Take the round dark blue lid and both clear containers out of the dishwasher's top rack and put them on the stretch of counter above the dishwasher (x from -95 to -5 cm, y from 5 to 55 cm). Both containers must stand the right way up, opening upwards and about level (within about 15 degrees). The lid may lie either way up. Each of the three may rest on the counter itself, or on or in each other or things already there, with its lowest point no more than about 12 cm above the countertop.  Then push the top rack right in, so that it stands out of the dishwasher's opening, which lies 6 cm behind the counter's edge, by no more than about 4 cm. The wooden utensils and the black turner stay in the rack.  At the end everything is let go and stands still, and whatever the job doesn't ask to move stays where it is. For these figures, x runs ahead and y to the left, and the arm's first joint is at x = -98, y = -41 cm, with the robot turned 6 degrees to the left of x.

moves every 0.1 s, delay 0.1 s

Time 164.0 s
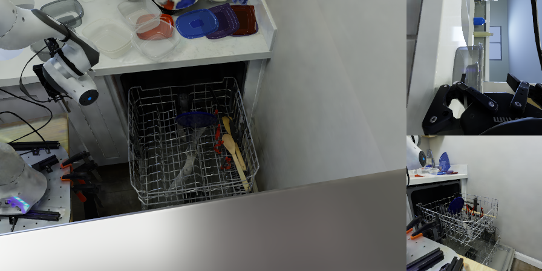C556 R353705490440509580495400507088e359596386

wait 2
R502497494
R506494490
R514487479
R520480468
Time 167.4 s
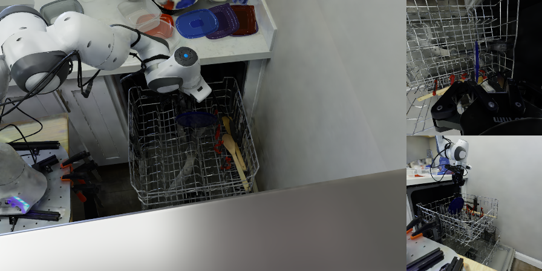C556 R485751459499596529498471596053e403621389

R513526501497499500500
R508516496
R504511493
R501509492
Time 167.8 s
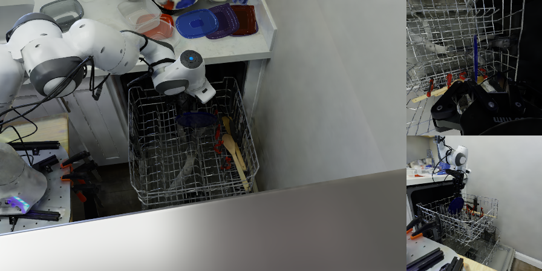C556 R490757462500596528499472596053e407628393

R499510491498499501500
R498511491497499502500
R497511492498499502500
R497508494
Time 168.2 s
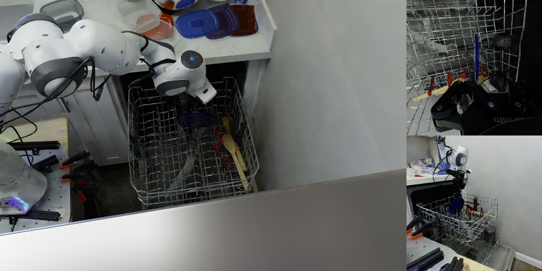C556 R490758461500596527498473596053e408629393

R498504497
hold
R500497500
R499497500
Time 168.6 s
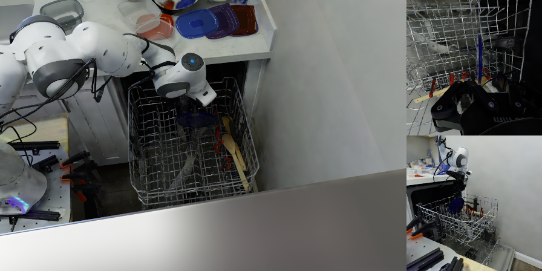C556 R490760460499597526498474597053e408630393

R499498499
R499499499
R499499499
hold
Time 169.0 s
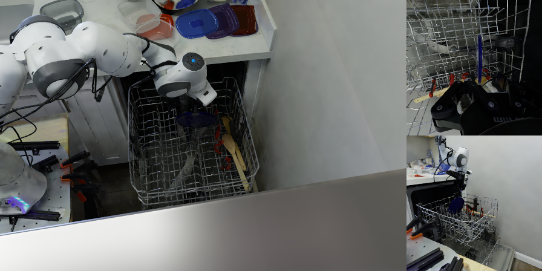C556 R490760460499597526498474597053e408630393

R498499501
R498499501
R498499501
R498499501
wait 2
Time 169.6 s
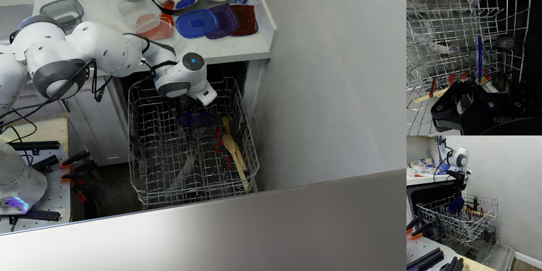C556 R490760461499597526498474597053e408630393

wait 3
R500506499
R501512500
R503526502
R504540504
R506546508
R510548512
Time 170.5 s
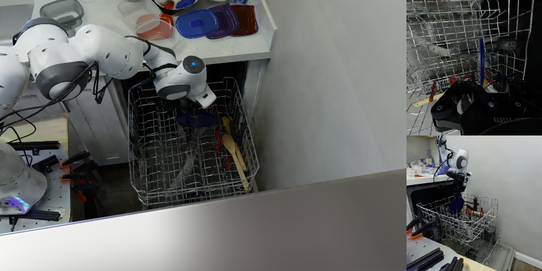C556 R488765460497597525499475597053e410632393

R512539513501499497500
R512529513501499496500
R512518511501499496460
R511510509501499496460
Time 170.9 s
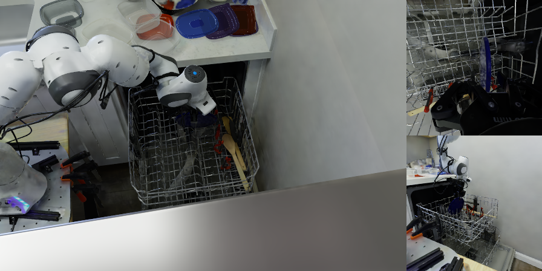C556 R488775461496597526499474597051e413639395

R510506508501499496460
R510505507501499496462
R509506506501499497472
R508506506501500497483
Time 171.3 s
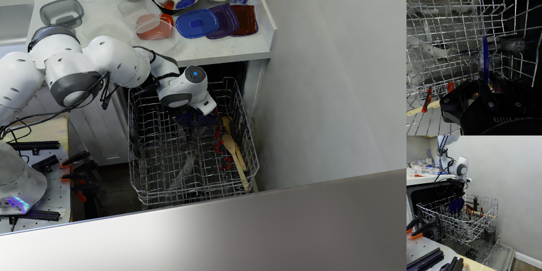C556 R489775462496596526498474597014e414640395

R507507505500500497490
R506508503500500498490
R506508502500500498490
R506508502
R506508502
R506508502
R506507502
R506507502
R506507501
R506507501
R506507501
R506507501
R506507501
R506507501
R506507501
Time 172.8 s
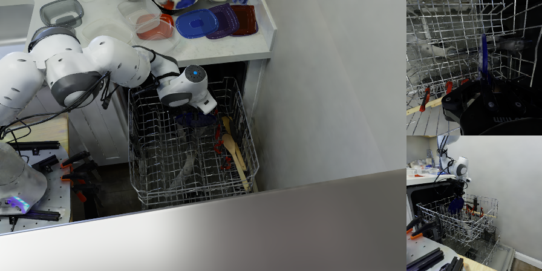C556 R489775463497596526498473596010e413640395

R506502500
R506496498
R506483494
R506469491
R506447484
R504427478
R497411470
R487403464499501503490
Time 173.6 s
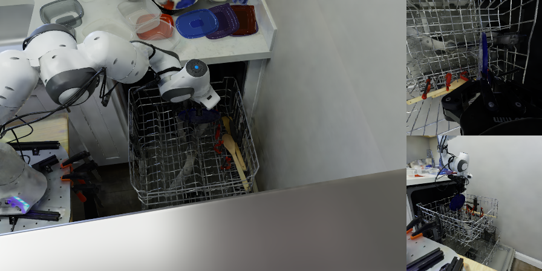C556 R495764462501596527497473596010e411635393

R474406461500505507490
R464412461502509511490
R450421459504516517490
R441428458506522521490
